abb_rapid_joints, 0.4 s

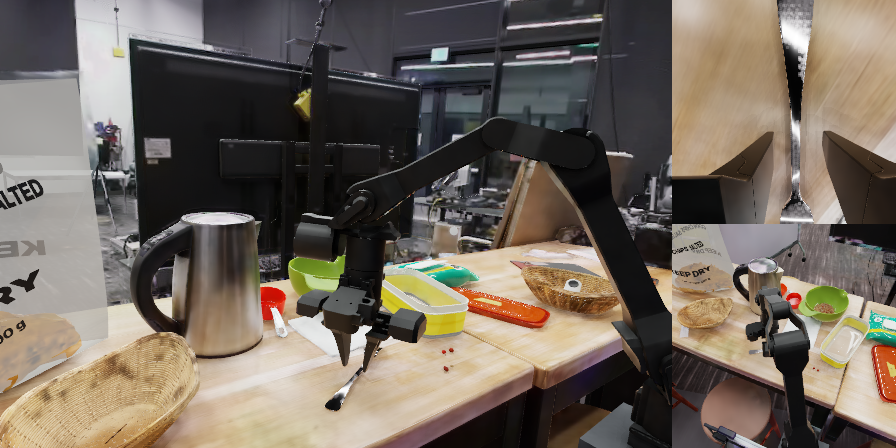R joints 35 120 88 -58 -3 -84, 319 233 32, -2 5 -100, 88 47 1, 28. Camera -111 597 339, 79 -58 -18, -58 -81 5
MoveAbsJ [34.8,119.9,88.4,-57.8,-3.5,-83.5], vmax, fine, tool0;
g_MoveTo 28.3;

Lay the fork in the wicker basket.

MoveAbsJ [34.4,120.7,86.1,-54.5,-3.7,-84.0], vmax, fine, tool0;
g_MoveTo 28.1;
